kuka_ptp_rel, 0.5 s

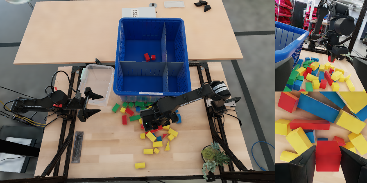R joints 13 113 92 -68 -7 87, -109 -95 114, -14 -1 -99, 29 -96 -3, 27. L joints -4 5 5 2 -2 -13, -11 220 234, -3 -100 5, -97 4 23, 80. Camera -334 20 1026, 44 0 -90, -2 -100 -1

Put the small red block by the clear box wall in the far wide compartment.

R: PTP_REL {A1 -15.20, A2 -6.13, A3 15.27, A4 -8.43, A5 -0.63, A6 -3.40}
R: GRIP(12.1)
